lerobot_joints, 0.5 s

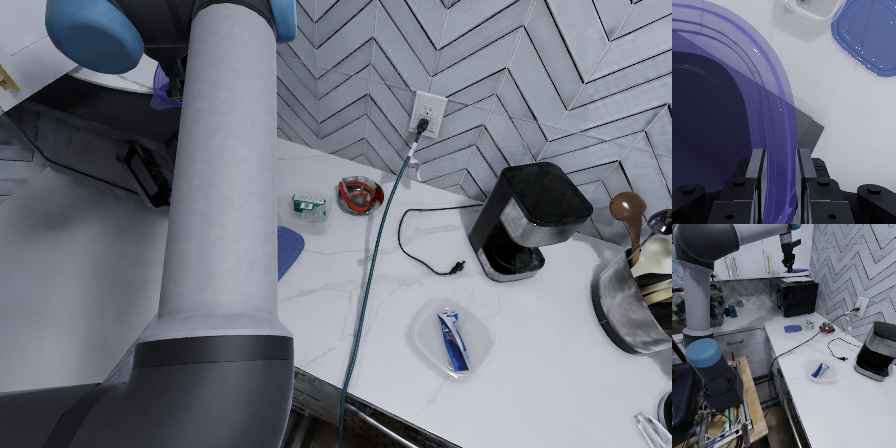R joints -152 -69 55 -92 -89 -273, 547 452 461, 24 15 -96, -82 -50 -28, 15. Camera 157 12 827, 53 24 -81, 41 -91 0
{"j1.pos": -151.7, "j2.pos": -69.4, "j3.pos": 55.1, "j4.pos": -92.2, "j5.pos": -88.8, "j6.pos": -272.7, "grip.pos": 18}

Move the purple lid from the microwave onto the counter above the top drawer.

{"j1.pos": -156.5, "j2.pos": -75.4, "j3.pos": 78.3, "j4.pos": -108.6, "j5.pos": -89.3, "j6.pos": -270.4, "grip.pos": 0}
